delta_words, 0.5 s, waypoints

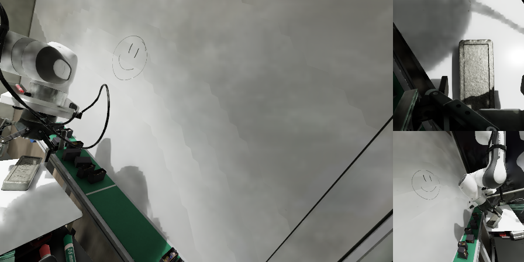R -352 401 418, 19 92 -34, -87 -1 -50, 89. Camera 511, 12 23 97, 89 -45 0

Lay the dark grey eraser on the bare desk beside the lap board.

R down 32 away 11 ccw 1
